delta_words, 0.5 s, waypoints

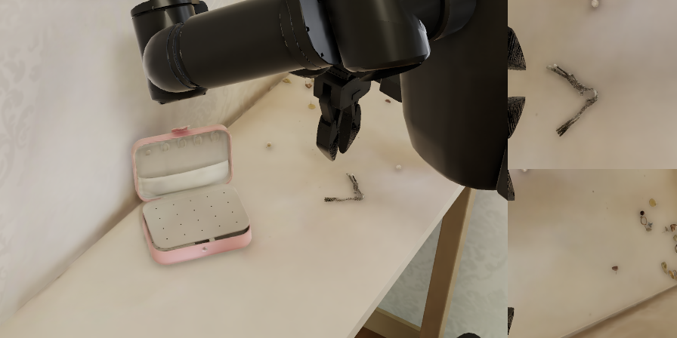R 354 872 1215, -37 84 40, 75 1 66, 92. L 139 905 1131, 0 100 0, -69 0 -72, 24. Camera 964, 0 64 77, 100 0 0

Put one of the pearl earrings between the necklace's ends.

L left 109 down 13 away 82 tipaway 6 ccw 10 tipleft 7 close 6
